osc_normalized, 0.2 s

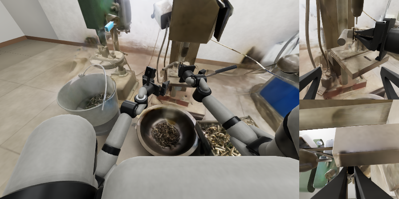R 673 -128 531, 98 21 0, -1 6 -100, 10. L 564 -5 516, 77 -64 1, -64 -77 1, 89. Base. Camera 65 60 876, 70 -1 -72, 0 -100 1

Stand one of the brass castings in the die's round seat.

[-0.003, -0.001, -0.009, 0.000, 0.000, 0.000, 1.00, 0.000, 0.000, 0.000, 0.000, 0.000, 0.000, -0.99, 0.000, 0.000, 0.000]
